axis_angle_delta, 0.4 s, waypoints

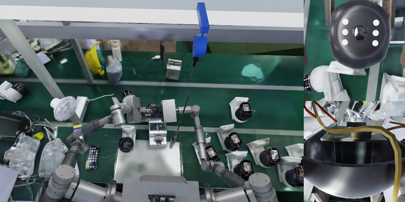R 520 57 289, -8 99 -10, -90 -12 -42, 74. L 493 106 353, 43 -42 -80, -90 -12 -41, 78. Camera -103 36 1376, 55 2 -83, 4 -100 1

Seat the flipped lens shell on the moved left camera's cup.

right gripper: 6.2
left position: 0.1 0.1 -1.7; rotation: 0.59 0.44 -0.68 0.7
